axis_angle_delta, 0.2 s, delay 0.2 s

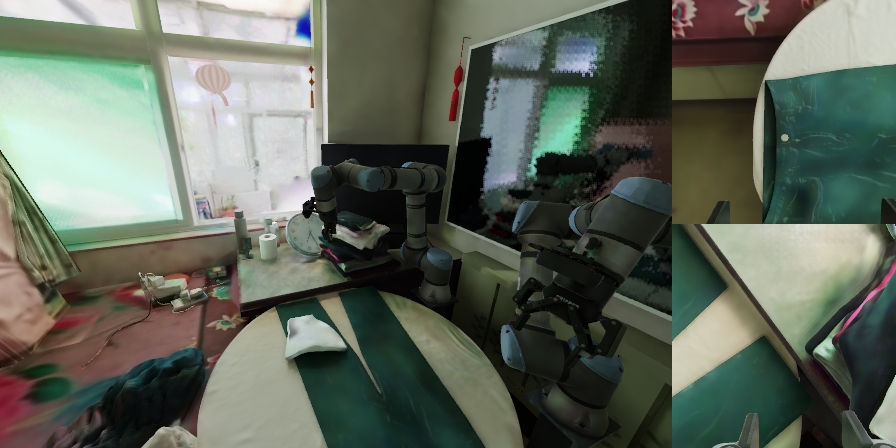R 507 -398 353, -24 -31 -92, -54 -75 39, 52. L 370 356 419, 48 0 -88, -1 -100 0, 88. Camera 840 580 792, -32 -88 -35, -94 34 0

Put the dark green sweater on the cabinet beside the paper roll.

right position: -6.9 -12.1 9.9; rotation: -0.16 0.10 -0.98 11.7; gripper: 5.2
